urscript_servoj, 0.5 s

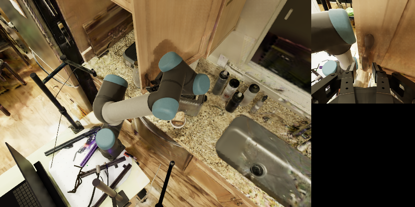R joints -245 -80 37 1 -77 -168, 276 -141 606, -10 74 -67, 99 14 0, 31. Camera -110 -497 1435, 35 30 -89, 65 -76 0
servoj([-4.2689, -1.4045, 0.6417, 0.0109, -1.3447, -2.9356])
rq_move(161)

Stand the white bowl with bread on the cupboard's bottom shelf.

servoj([-4.2770, -1.3852, 0.6247, 0.0092, -1.3503, -2.9413])
rq_move(160)
